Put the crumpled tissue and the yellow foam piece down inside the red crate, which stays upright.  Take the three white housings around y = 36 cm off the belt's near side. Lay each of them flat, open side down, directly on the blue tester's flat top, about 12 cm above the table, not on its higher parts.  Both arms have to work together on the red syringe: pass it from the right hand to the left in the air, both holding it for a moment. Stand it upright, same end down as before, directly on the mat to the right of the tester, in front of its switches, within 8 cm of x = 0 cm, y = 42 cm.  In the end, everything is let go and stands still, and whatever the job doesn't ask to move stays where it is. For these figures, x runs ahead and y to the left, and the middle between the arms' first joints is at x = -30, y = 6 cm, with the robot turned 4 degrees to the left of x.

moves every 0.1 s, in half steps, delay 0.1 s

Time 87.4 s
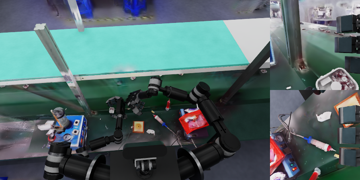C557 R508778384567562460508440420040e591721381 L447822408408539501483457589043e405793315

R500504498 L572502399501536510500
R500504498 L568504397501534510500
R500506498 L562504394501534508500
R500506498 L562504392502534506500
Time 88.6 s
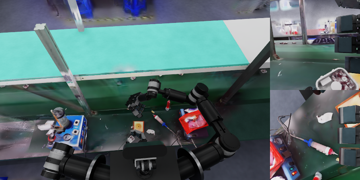C557 R509786382568560457505438422040e591725381 L490822345432526569553451570043e396797295

R502562480494504498500 L590464529517536491500
R504566478494504496500 L584462561517530489500
R504566478494504496500 L572460580515524489500
R502564480494504498500 L562462587515518491500e522468600
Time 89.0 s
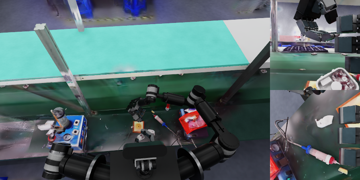C557 R510800377568556453501435424040e590733380 L510814354455522587563439548043e399794311

R501548484494502498500 L543470569511512493500e520470580
R501534488 L530476550508508495500
R500516494 L514488523504504498500
R500504498 L504496506
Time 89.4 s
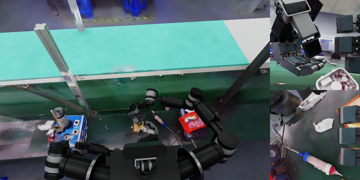C557 R510808375568554450499433426040e590737378 L516809366461518590563434541043e401790323

hold
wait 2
R508506495502502496500
R517512487504504494500
R528518480506504494500
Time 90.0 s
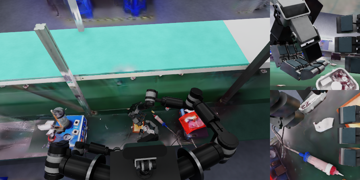C557 R511809374568553450497434425040e591737379 L516809365461518590563434541043e402790324

R534524477506504494500
R534524481504502494500
R527520484
R517514491500500500488
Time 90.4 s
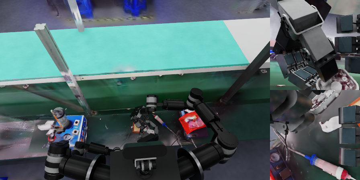C557 R516813369569553450494436423040e592738379 L517809365461518590563434541043e402790324

R510508497500500500488
R506504500500500500490
R502504502500500500486
R500502502500500500495
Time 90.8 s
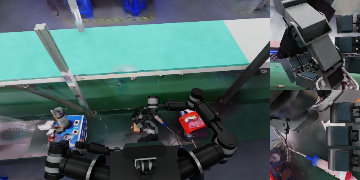C557 R519814368569553450493436423015e594739379 L516809365461518590564434541043e402790324

R500502500500500500493
hold
hold
L498502500500500500518
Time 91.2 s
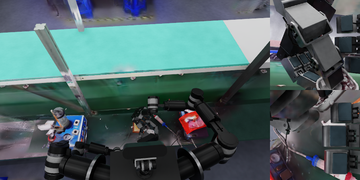C557 R519815368569553450493436423004e594740379 L516809366461518590564434541043e402790324

L498502498500500500518
L505500490500500500519
L509500483500500500513
R498496502498502502500 L517492467498500498500
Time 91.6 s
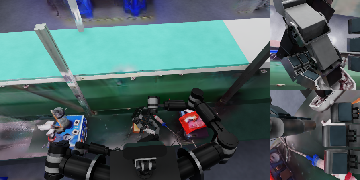C557 R519815369569553451493436423004e595740379 L517809364461518590564434541073e402790323

R496492502496502504500 L523484456498500496500
R488474505485506511500 L519468463495500486500
R477460508474510520500 L510452475492498477500
R469444514464516529500 L494432494488496469500
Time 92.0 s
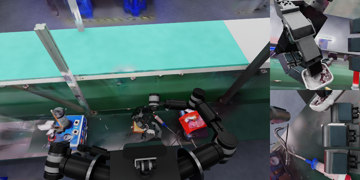C557 R516810370563553443496429430004e599740380 L521803356463524590558430543074e405792319

R463434515455520533500 L484422505485494463500
R461430515453520535500 L477414514487492459500
R461428513453520537500 L475414516489494457500
R461428513453520537500 L468412520491492455500
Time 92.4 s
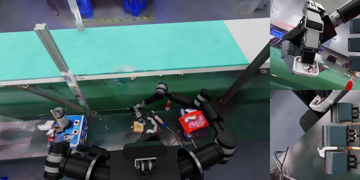C557 R509797372544545422506412453004e605743380 L518788357469542585537423552074e404791319

R459430515451520534500 L464410523492492453500
R459430515451518534500 L460410525494492449500e499492518
R459428513453518537500 L456412527496490448500
R459428511453520537500 L450416530496490446500
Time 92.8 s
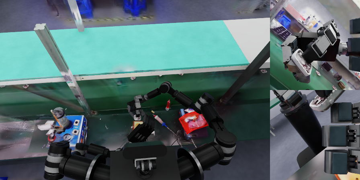C557 R499781376520520404529405487004e607752377 L509768363484558580499419558074e403790322

R461430513453520535500 L446420528496490444500
R461432513455518535500 L440426529498490442500
R463434513455518535500 L438432527500492442500
R463434513455516533500 L434440525503492440500
